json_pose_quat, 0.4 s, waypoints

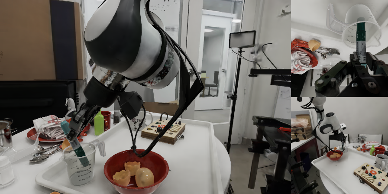R 672 196 133, 53 18 -83, -33 94 -1, 20. Camera 344 485 306, 39 -90 -18, -92 -40 2
{"arm": {"position": [0.672, 0.196, 0.133], "rotation": [0.290, -0.162, 0.942, 0.046], "gripper": 0.020}}

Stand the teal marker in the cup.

{"arm": {"position": [0.677, 0.197, 0.118], "rotation": [0.297, -0.166, 0.939, 0.050], "gripper": 0.000}}
